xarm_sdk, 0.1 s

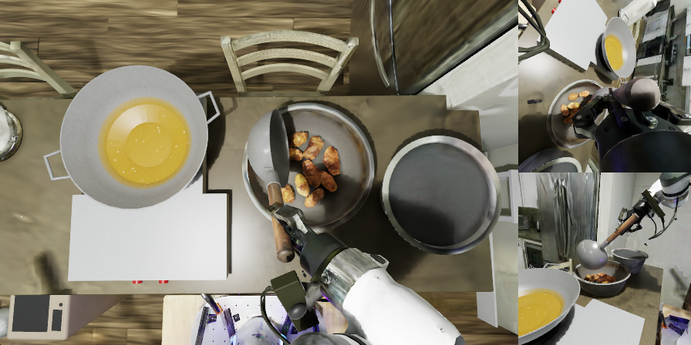R 429 -45 402, 47 53 -71, 68 30 67, 31. Camera 454 -13 1011, 10 1 -99, -1 -100 -1
arm.set_servo_cartesian([428.8, -44.6, 402.3, 136.8, -12.5, 125.6])
arm.set_gripper_position(300)

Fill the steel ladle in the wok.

arm.set_servo_cartesian([442.3, -12.6, 423.0, 141.9, -4.2, 126.9])
arm.set_gripper_position(2)
